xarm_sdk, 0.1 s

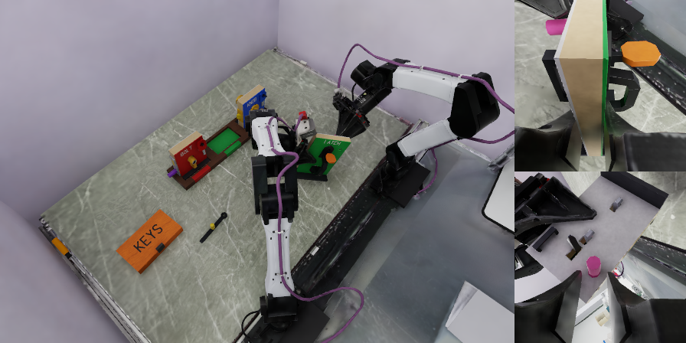R 177 -188 175, 25 82 -51, -46 -36 -81, 30. L 206 -97 136, -68 -68 -28, -72 70 4, 20. Camera -47 446 939, 36 -41 -84, -75 -67 0
right.set_servo_cartesian([176.9, -188.4, 175.2, -122.5, 16.7, -27.6])
right.set_gripper_position(287)
left.set_servo_cartesian([206.3, -96.7, 135.7, 171.2, -73.3, -125.8])
left.set_gripper_position(188)

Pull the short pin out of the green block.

right.set_servo_cartesian([178.0, -182.2, 170.1, -122.8, 15.6, -27.6])
right.set_gripper_position(278)
left.set_servo_cartesian([206.4, -96.8, 135.7, 171.4, -73.3, -126.0])
left.set_gripper_position(0)
